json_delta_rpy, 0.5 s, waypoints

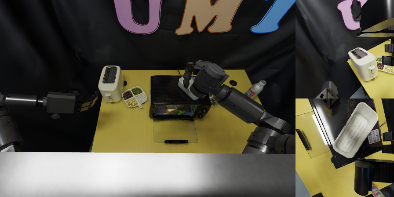R 558 -256 303, -10 15 -98, -55 81 18, 120, tips -60 -30 152, -100 -166 147, -75 -185 143, -6 -90 64. L 462 381 308, 84 33 -44, 33 -94 -6, 128, tips -62 48 147, -95 191 126, -74 219 119, -11 105 32. Base. Camera 61 0 910, 53 1 -85, 1 -100 0

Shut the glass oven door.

{"right": {"position": {"x": -22.9, "y": -27.6, "z": -2.8}, "rotation": {"roll": 5.1, "pitch": 3.1, "yaw": -8.0}, "grip": 1.00, "thumb": {"thumb_x": 0.1, "thumb_y": -0.7, "thumb_z": -0.1}, "index": {"index_x": 0.1, "index_y": 0.1, "index_z": 0.0}, "middle": {"middle_x": 0.1, "middle_y": 0.1, "middle_z": 0.0}, "ring": {"ring_x": 0.0, "ring_y": -0.1, "ring_z": 0.2}}, "left": {"position": {"x": 0.2, "y": 0.2, "z": 0.6}, "rotation": {"roll": 0.2, "pitch": 0.1, "yaw": 0.1}, "grip": 1.00, "thumb": {"thumb_x": 0.1, "thumb_y": -0.5, "thumb_z": 0.1}, "index": {"index_x": -0.1, "index_y": 0.2, "index_z": -0.1}, "ring": {"ring_x": 0.0, "ring_y": 0.0, "ring_z": 0.1}}}
